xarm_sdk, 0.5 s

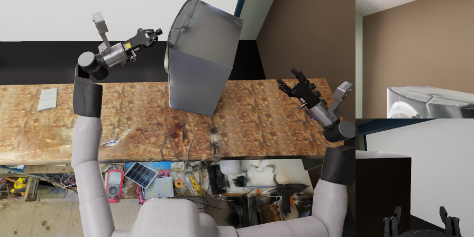R 539 -424 618, 81 57 14, 58 -82 0, 70. L 660 45 719, 40 -89 21, -91 -41 0, 0. Camera 79 -3 1207, 44 -2 -90, -2 -100 1
right.set_servo_cartesian([538.8, -424.1, 618.4, 1.2, -81.9, -145.9])
right.set_gripper_position(842)
left.set_servo_cartesian([660.4, 45.2, 719.0, -0.6, -78.1, 114.9])
left.set_gripper_position(0)

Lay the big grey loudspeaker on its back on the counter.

right.set_servo_cartesian([538.6, -423.7, 617.9, 1.6, -82.0, -146.1])
right.set_gripper_position(850)
left.set_servo_cartesian([659.6, 41.3, 718.7, -0.6, -78.2, 114.7])
